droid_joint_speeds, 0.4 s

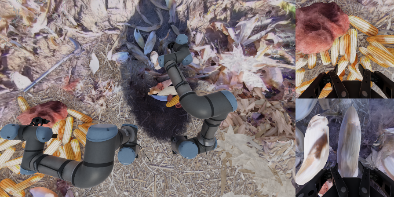R joints -80 -127 -79 -70 93 3, 691 -202 53, -11 3 -99, 12 -99 -4, 70. L joints -9 -100 -102 -68 100 91, 171 726 161, -16 3 -99, -17 -99 0, 73. Camera 214 93 1144, 17 -6 -98, -8 -100 4

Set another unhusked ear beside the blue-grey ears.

[0.00, -0.03, 0.00, 0.04, 0.00, 0.00, 0.65, 0.00, 0.00, 0.00, 0.00, 0.00, 0.00, 0.16]
